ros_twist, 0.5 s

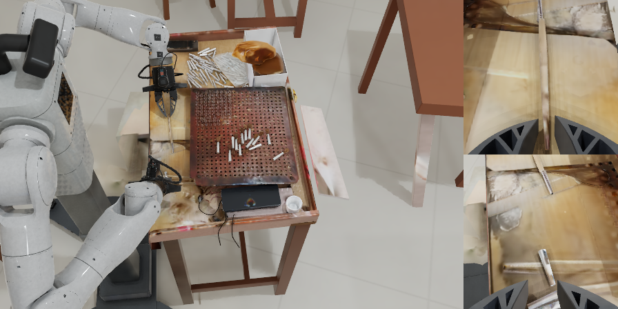R 224 -1 46, 11 69 -71, 99 -17 -1, 21. L 249 282 17, 3 -67 -74, -100 -5 0, 22. Camera 366 -681 1203, 6 55 -84, 99 -10 0

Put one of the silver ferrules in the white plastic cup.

right_twist: {linear: {x: 0.014, y: 0.018, z: -0.010}, angular: {x: -0.24, y: 0.02, z: 0.31}}
right_gripper: {position: 0.020}
left_twist: {linear: {x: -0.003, y: 0.064, z: 0.152}, angular: {x: 0.01, y: 0.00, z: 0.00}}
left_gripper: {position: 0.022}
